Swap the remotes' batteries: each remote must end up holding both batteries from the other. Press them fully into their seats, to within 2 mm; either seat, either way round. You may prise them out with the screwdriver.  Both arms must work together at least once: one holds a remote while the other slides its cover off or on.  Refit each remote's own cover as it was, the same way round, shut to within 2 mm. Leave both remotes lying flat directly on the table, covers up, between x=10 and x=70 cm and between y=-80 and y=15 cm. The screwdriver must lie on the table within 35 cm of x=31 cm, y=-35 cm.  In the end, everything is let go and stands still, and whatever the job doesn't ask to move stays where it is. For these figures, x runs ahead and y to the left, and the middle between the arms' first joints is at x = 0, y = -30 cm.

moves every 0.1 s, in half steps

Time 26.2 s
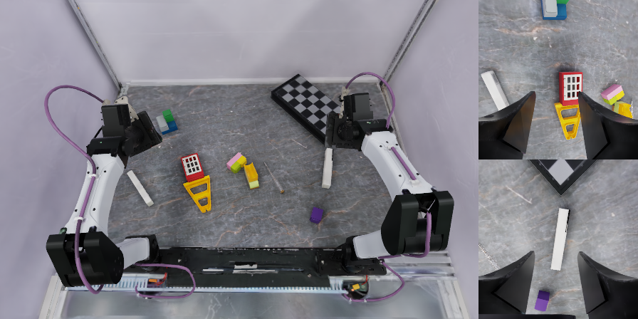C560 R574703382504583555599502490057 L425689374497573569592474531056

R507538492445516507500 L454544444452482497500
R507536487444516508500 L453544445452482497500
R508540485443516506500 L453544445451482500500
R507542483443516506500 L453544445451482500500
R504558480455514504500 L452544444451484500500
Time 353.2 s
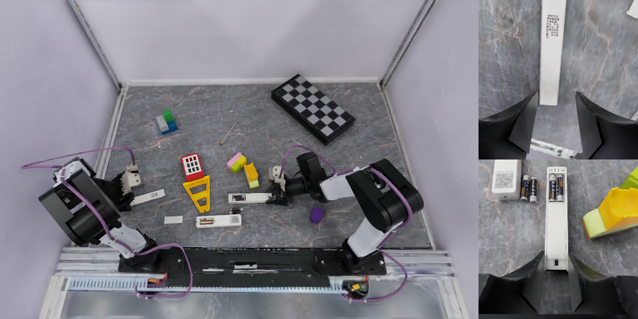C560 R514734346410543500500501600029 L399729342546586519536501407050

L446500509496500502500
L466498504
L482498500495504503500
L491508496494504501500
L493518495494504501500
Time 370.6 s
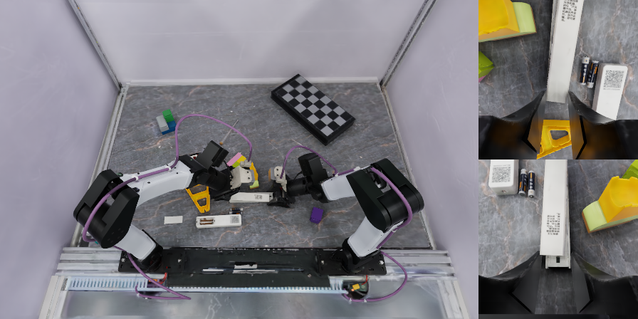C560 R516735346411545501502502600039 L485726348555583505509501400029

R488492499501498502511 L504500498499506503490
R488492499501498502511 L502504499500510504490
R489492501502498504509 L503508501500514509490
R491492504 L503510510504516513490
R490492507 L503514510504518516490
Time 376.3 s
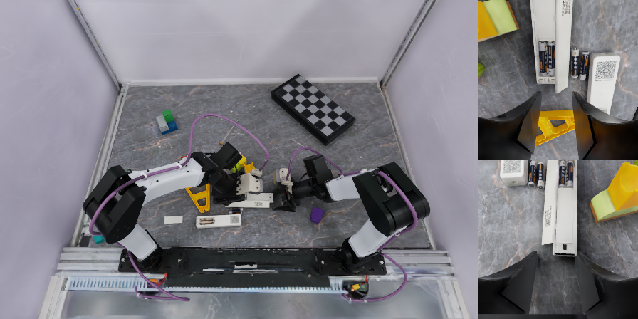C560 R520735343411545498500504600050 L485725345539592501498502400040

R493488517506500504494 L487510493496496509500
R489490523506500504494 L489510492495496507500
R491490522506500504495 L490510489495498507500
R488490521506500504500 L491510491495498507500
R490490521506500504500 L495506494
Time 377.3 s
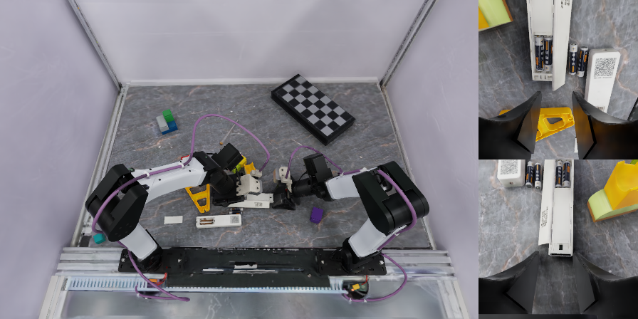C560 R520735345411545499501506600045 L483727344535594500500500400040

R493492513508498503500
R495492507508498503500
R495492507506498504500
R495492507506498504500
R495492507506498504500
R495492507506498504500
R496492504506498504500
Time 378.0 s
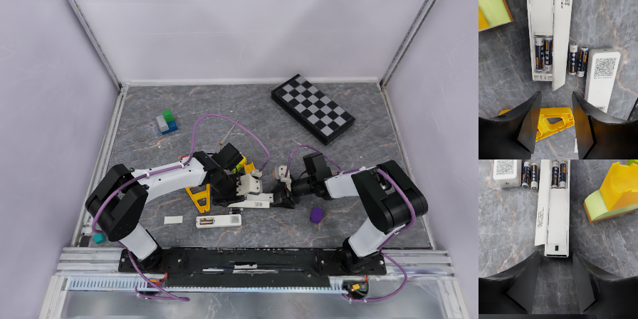C560 R519735346411545499502504600045 L483727344535594500500500400040

R496492504504498504500
R496494502
R497494499
R496496497
R498496496
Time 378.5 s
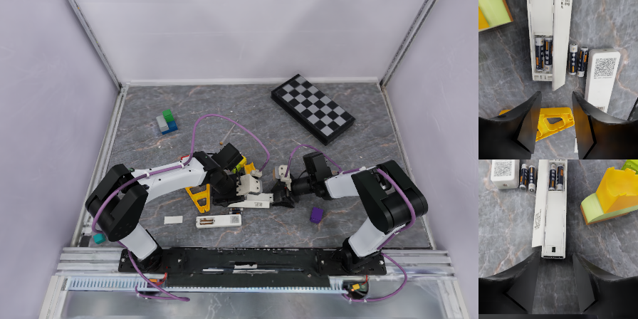C560 R519734347411545500502502600045 L483727344535594500500500400040

R498498496
R500498496
R499498494
R500498496
hold
hold
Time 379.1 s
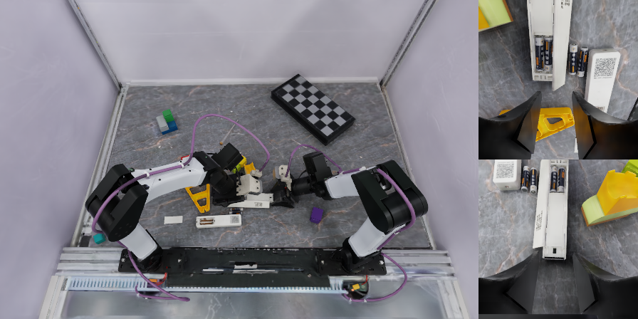C560 R519734346410544500501503600045 L483727344535594500500500400040

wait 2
R501502497499504498500
R501502497499510498500
R501502497499508498500
R502500499501508497500
R501496506504506498474
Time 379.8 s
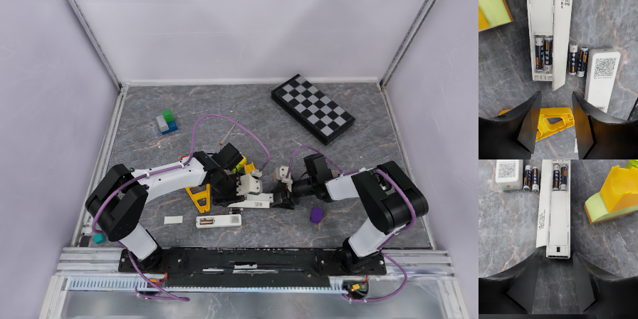C560 R519734345410543500502504600041 L483727344535594500500500400040

R501496506504506498474
R500500504503506496481
R500500504501504497490
R500500504501504497490
R501502502501502497490
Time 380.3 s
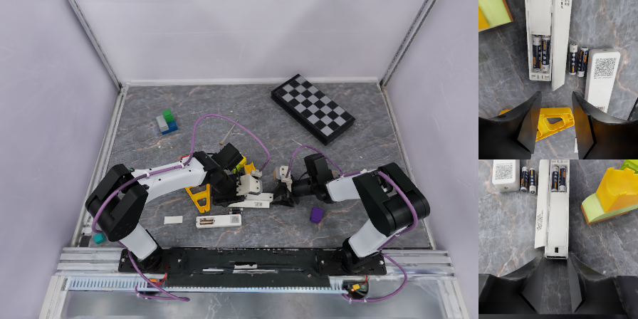C560 R519734346410544503505503600029 L483727344535594500500500400040

R501502502
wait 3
R501502502
R503502505
R502502508
R504502512
R503502514
R504502516
R503502519
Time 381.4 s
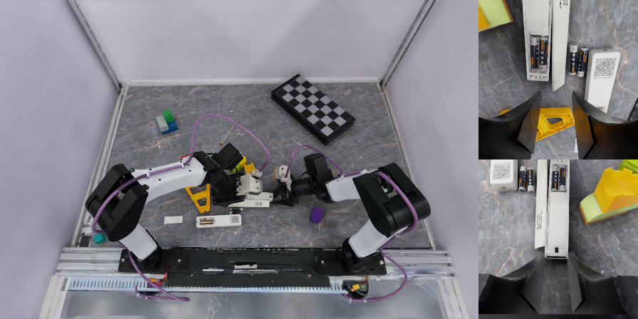C560 R519734346410544503505502600029 L483727344535594500500500400040

R504504521
R503504519
R504502516
R502502513
R504502512
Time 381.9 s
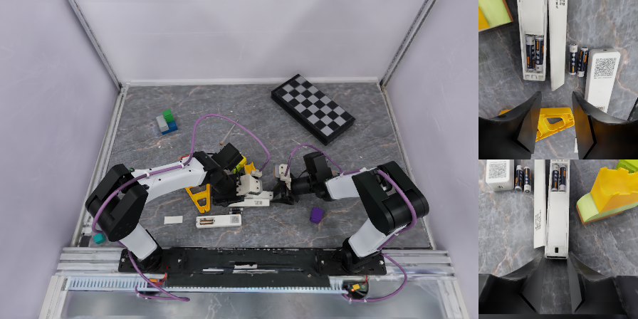C560 R519734348411545503505502600029 L483727344535594500500500400040

R503502510
R503502510
R502502508
hold
hold
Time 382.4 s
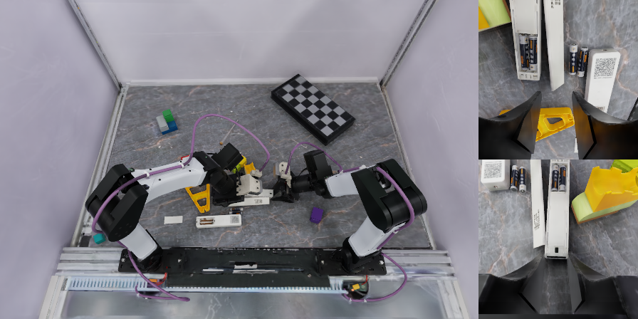C560 R519734349411544504505502600029 L483727344535594500500500400040

hold
R500502496
hold
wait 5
L497502499489500496488
L496504500479500493488
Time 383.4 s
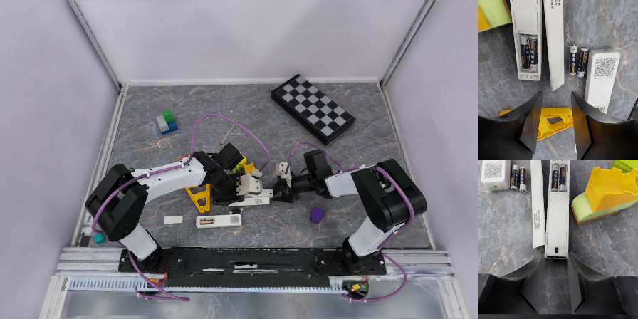C560 R519734349410544503505502600029 L484726344536593499499499400033

L494504501469502491491
L489510496460502491500
L487512487454504494500
L487512478452506493500
L488508475451506491500
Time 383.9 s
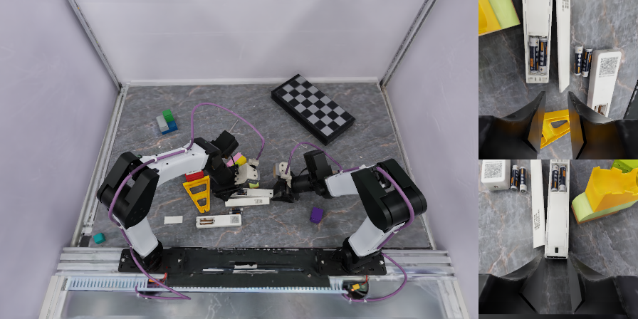C560 R519734349410544503505502600029 L483728347541590483500482402029

L487506473450506489500
L488504472460506491500
L491500469470504495500
L494504465479504497500
L497506468483502497500
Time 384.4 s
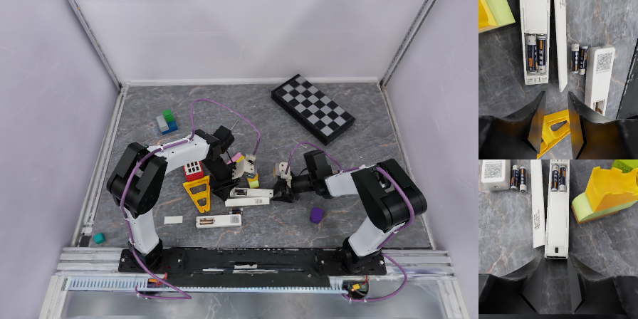C560 R519734349410544503505502600029 L482729347544585471498469405029

L501512470486502498500
L503518470487502500500
L505524469487502500500
L504528467487500500500
L499526467487500500500
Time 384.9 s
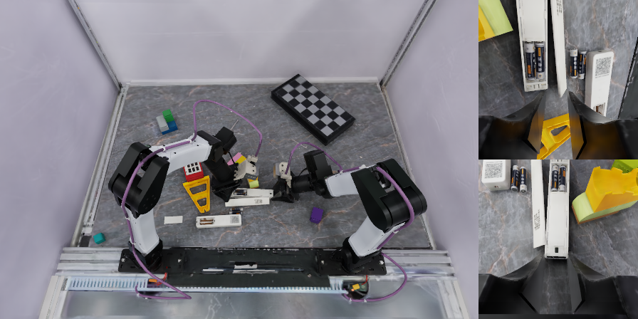C560 R519734349410544503505502600029 L484730347545584471496469405029

L493522468485498501500
L490518467484498504500
L491518469484498504500
L491518469484498504500
L491518469486498503500
L492516470486500503500
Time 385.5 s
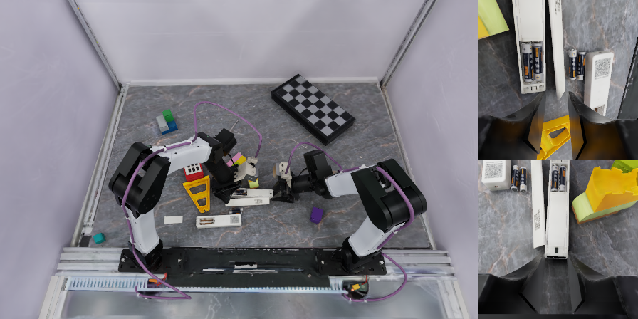C560 R519734349410544503504502600029 L484731345544584469496467406029

L495512476487500502500
L499502489
L501496497
L500494500
L498496501
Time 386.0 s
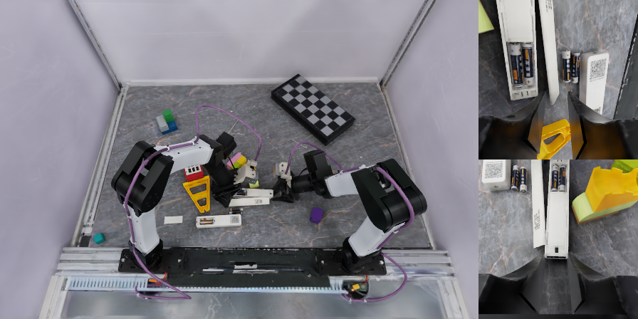C560 R519734349410544503504502600029 L484733343545582465496463407029

L498496501
L498496501
L498496501
L498496501
L498496501
L499496503
L499496503
L499498503
L500498504
L500498504
L500498504502500499490
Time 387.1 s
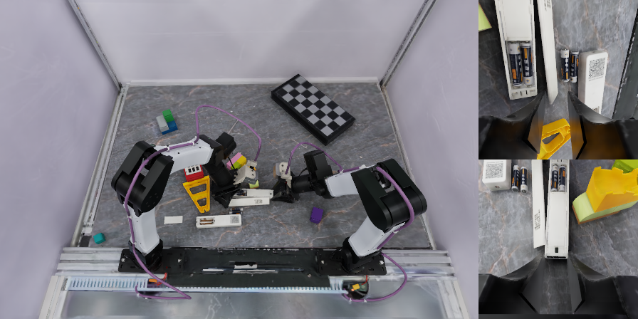C560 R519734349410544503504502600029 L484733343544582465497462408028

L501498506502500499490
L501498506502500499485
L501498506502500499492
L501498506502500499494
L501498506
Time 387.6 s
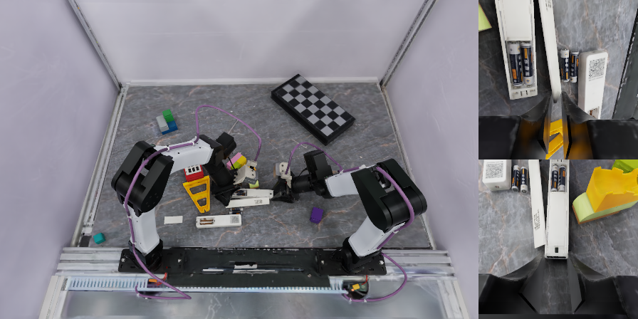C560 R519734349410544503504502600029 L484733343544582465497462408012

L501498506
L502498504
L502498504
L502498504
L502498504
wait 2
L500500500502500499489
L498500501502500499489
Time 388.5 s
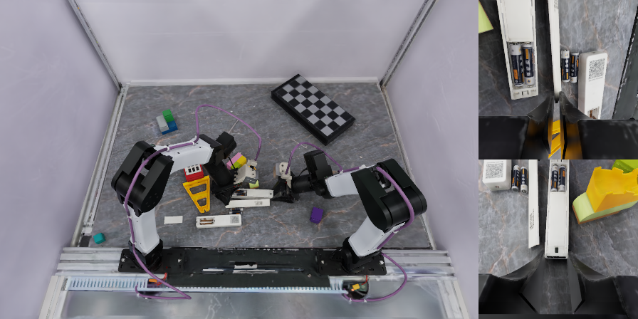C560 R519734349410544503504502600029 L484732343545582465497462408005

L498500501502500499495
L499504503
L498504501
L498504501
L496504500
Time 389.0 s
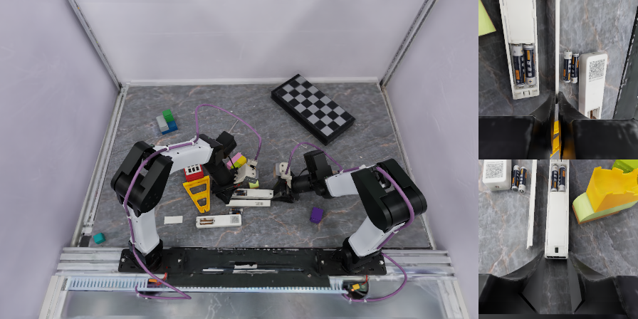C560 R519734349410544503504502600029 L484732343545582466496463407003

L497504499
L496502497
L496502496
L496502496
L498502496
L498502496
L498502496
L498502496
L498502496
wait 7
L497502499495500503498
L498502501490502503498
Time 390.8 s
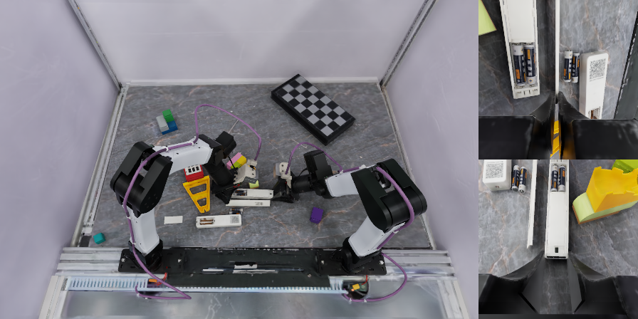C560 R519734349410544503504502600029 L484732343545582466496464407003

L498502501486502503498
L501502502483504502498
L505502506484504499498
L507502505484506499498
L507502505487504497498
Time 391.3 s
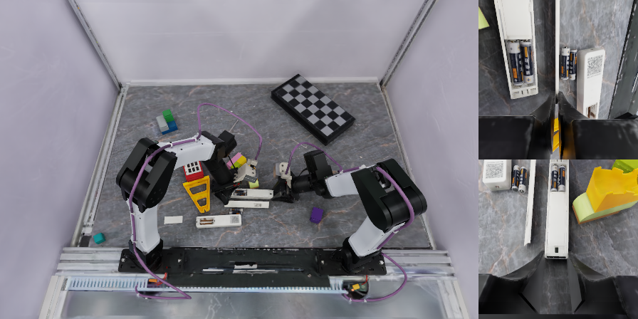C560 R519734349410544503504502600029 L483732343542581459496457410003

L507502505490504498498
L507502505494502496498
L507502505496502496498
L509502504496502496514
L509502504496500496511
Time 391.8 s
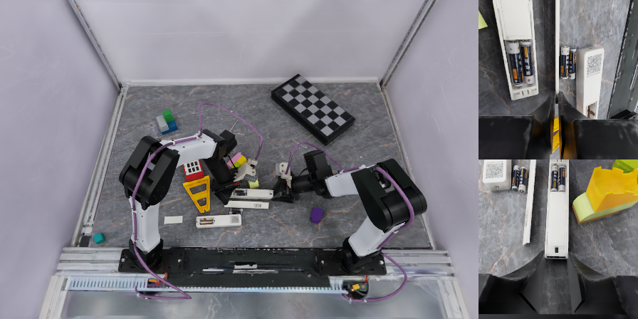C560 R519734349410544503504502600029 L483732343542580457495454411004

L509500504498500496510
L508496503
L508490503
L508490503
L504492500
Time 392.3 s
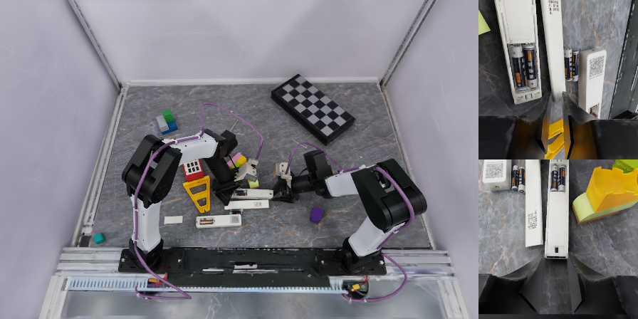C560 R519734349410544503504502600029 L484733343542579455494453412014

L503494501
L494494501
L487494502
L481494503
L476494501
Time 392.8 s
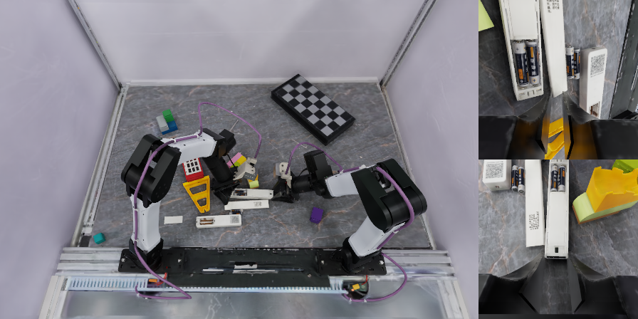C560 R519734349410544503504502600029 L483733344543579456495453412014

L474492497
L472492494
L478494491
L481494489
L487496487
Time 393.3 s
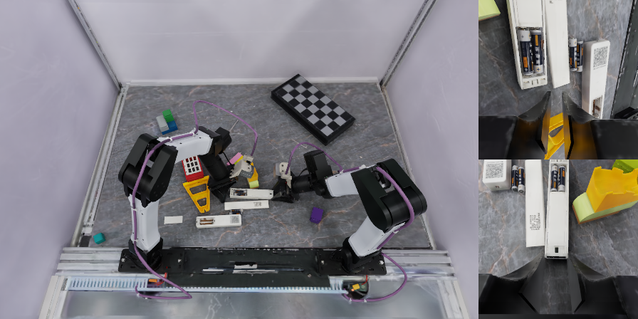C560 R519734349410544503504502600029 L481732346544578456494454411014

L486498485
L489494487513502504529
L492492488528504506529
L496490496540504509521
L503492510550502511500
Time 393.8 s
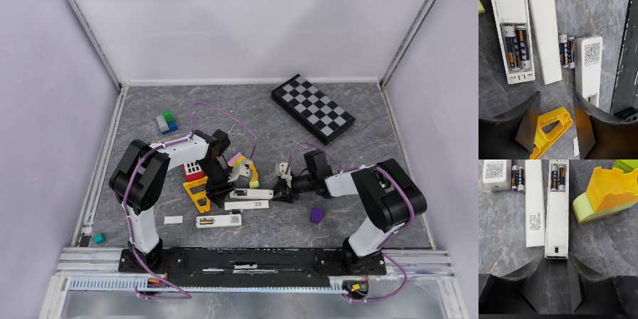C560 R519734349410544503504502600029 L480730343544582463492462408043

L504498516554500513500
L500504518555498515500
L498504523556496514500
L500502527558494513500
L506506530546492511500
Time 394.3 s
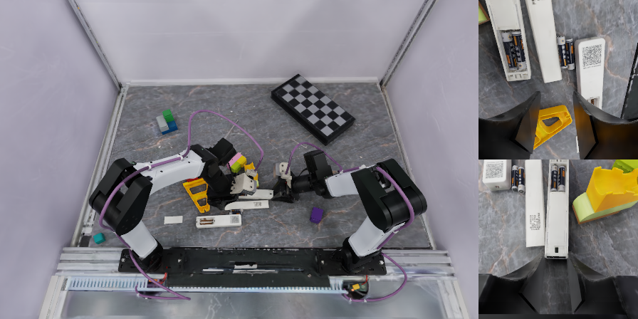C560 R519734349410544503504502600029 L481727341539591484489488401043

L511510530534492510500
L512516530524490508500
L507516523517492507500
L503516519513492507500
L498516514510494506500
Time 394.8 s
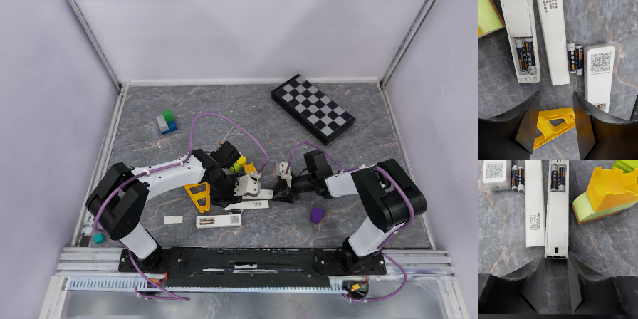C560 R519734349410544503504502600029 L483727343538592493491497400043

L496516515510494506500
L497516513507494505500
L497516513507494505500
L497516508505496506500
L496514506504496504500
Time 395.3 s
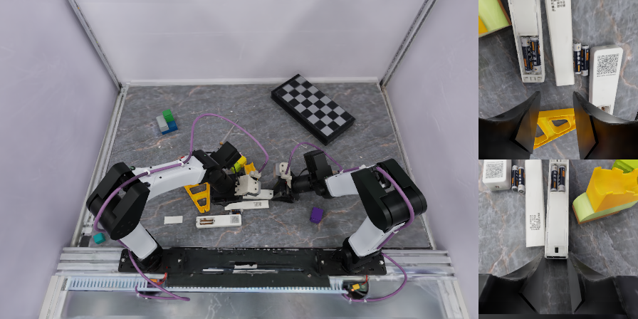C560 R519734349410544503504502600029 L483728345537593497493500400043

L496510502
L498504501
hold
hold
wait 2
L504504494500496500500
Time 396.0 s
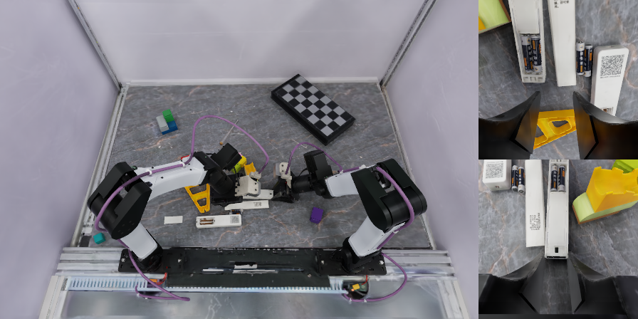C560 R519734349410544503504502600029 L482729345536593498494501400043

L506510486500490500500
L508514480500484500500
L505516479500480500500
L504508491502482499500
L504500500503486496500
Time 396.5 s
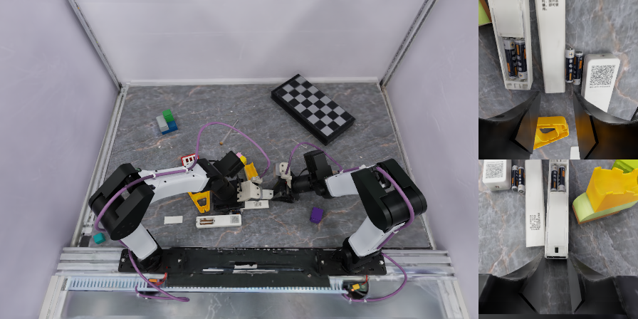C560 R519734349410544503504502600029 L483732341534594499501499400043

L505494506503492496500
L504492507503494496500
L503492505
L500498504
L500506504
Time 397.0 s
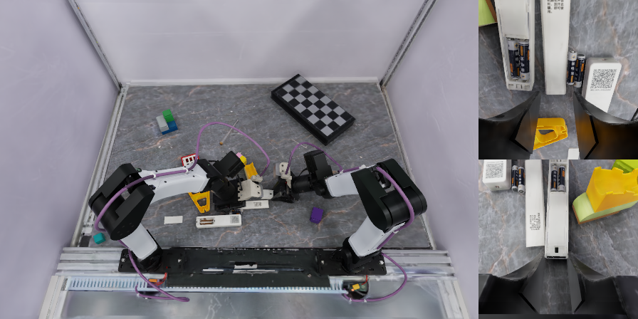C560 R519734349410544503504502600029 L484732341535594501504499400043

L500508504
L499512503
L500514504
L499514503
L498512501
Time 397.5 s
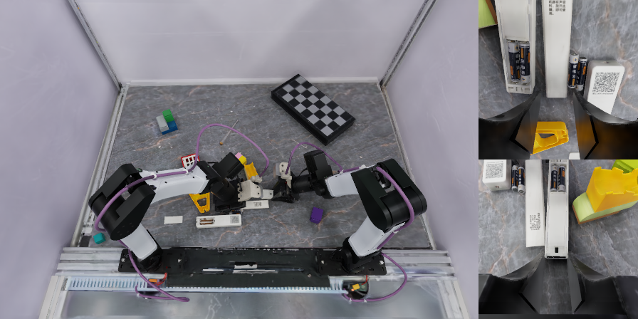C560 R519734349410544503504502600029 L484734341536593502504501400043

L498510501
L497510499
L496510500
L495510498
L495508498
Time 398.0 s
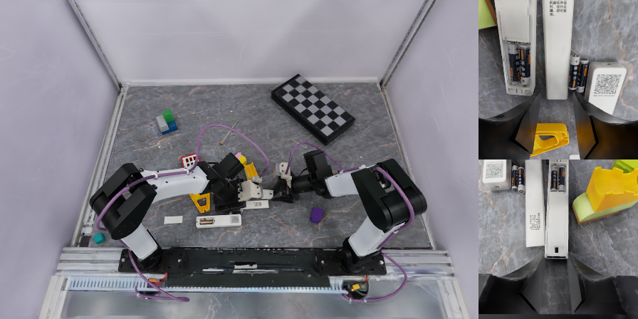C560 R519734349410544503504502600029 L484734341536593502504501400043

L496506500
hold
hold
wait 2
L500498500500502500491
L500498500500502500491
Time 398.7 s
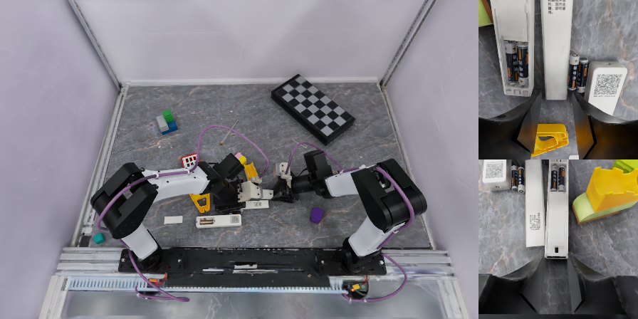C560 R519734349410544503504502600029 L484735341536593502504500400038

L500500500500502500493
hold
hold
hold
L502502499
L502504499
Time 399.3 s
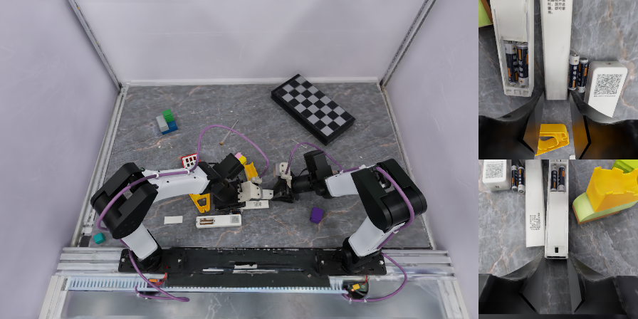C560 R519734349410544503504502600029 L484735341536593502504500400034

hold
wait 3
L500504500500500500482
L500504500500500500482
L499504498500500500486
L498504496498500501488
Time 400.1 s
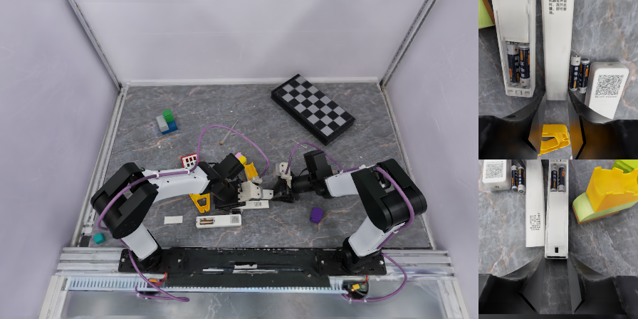C560 R519734349410544503504502600029 L484735342536593502504501400028

L499502498498500501488
L499502498498500501488
L498504496
L499502498
L499502498
hold
L498502496
L498504496
L498504496
L498502496
L498502496
L498502496
L498502496
L499502498
L498504496
L498488496
L498472496
L499456498499500498490
L499440498
L503424501501500493490
L509410504504500489490
L513418507505500488490
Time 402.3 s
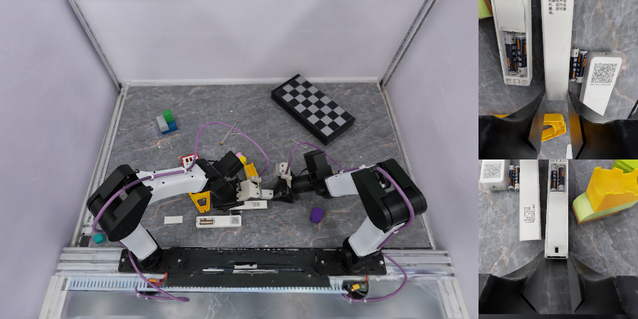C560 R519734349410544503504502600029 L482730340534594500504499400028

L513434507505500488490
L512454505502500490490
L511462504503500492490
L512462505502500490490
L514460506504500489490
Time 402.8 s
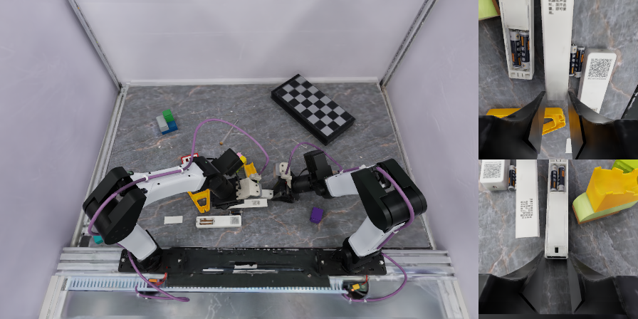C560 R519734349410544503504502600029 L482727340534594500504499400028

L515464508504500489490
L513472507504500491490
L506486504
hold
L497504499
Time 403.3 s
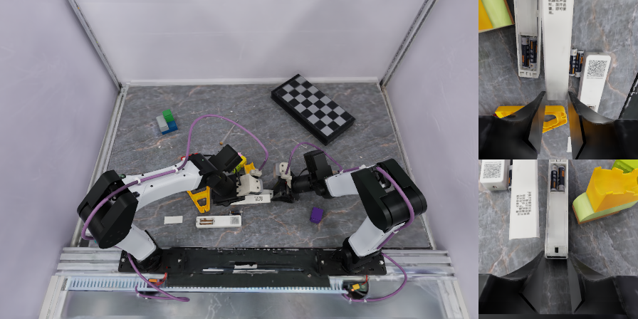C560 R519734349410544503504502600029 L484723341539592502504501400028

L499504498
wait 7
L502508517499506503490
L504510531500510504490
L506512535500512504490
L505512538499512503490
L504510530499512503490
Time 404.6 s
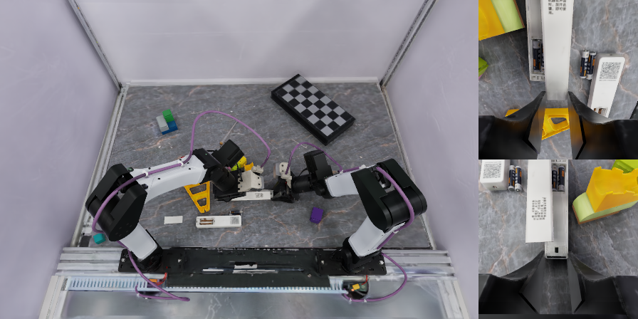C560 R519734349410544503504502600029 L485724346537593502501501400028

L504510525498512501490
L504508522498510501490
L504508513496508502490
L504508512496506502490
L504510512
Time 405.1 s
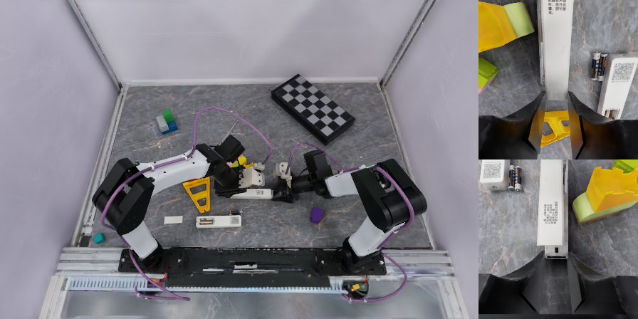C560 R519734349410544503504502600029 L486726350537593500497502400028

L500514513
L499514512
L500510509
L503504505
L504502504
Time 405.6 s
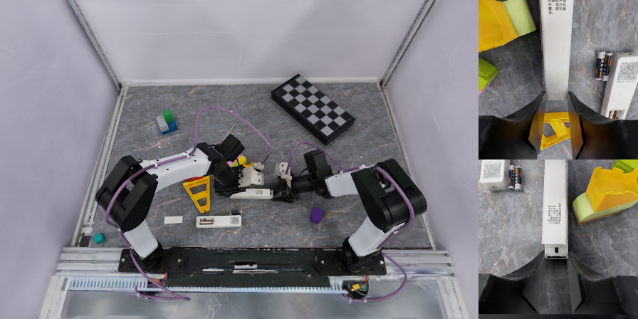C560 R519734349410544503504502600029 L485727351536593499496501400028

L504502504
L504502504
hold
hold
hold
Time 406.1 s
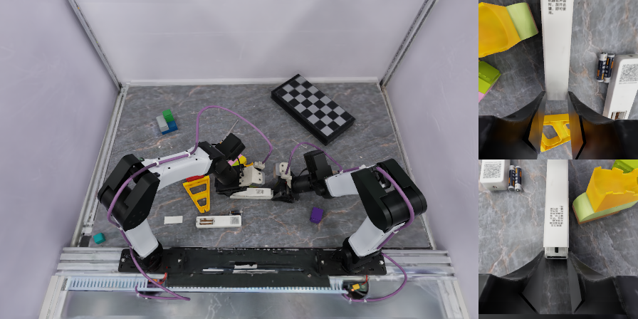C560 R519734349410544503504502600029 L486727352537593498495500400028

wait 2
L496506500
L494510501497498504490
L494510501
L496510500
L497504499
L497504499
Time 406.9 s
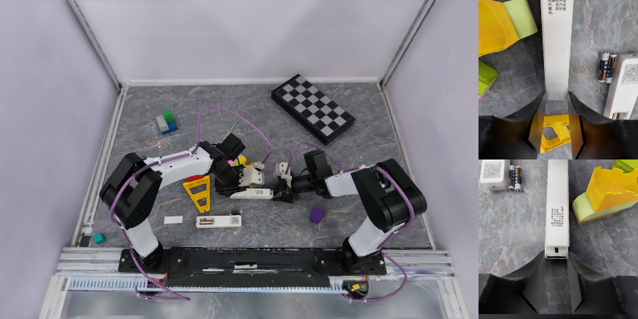C560 R519734349410544503504502600029 L485729352536593497496499400028

L497506499
L497508499499498503490
L497512499
L497512499
L498508501
L498506501
L498506501
L498506501
L498506501
L498506501
L498506501
L498506501
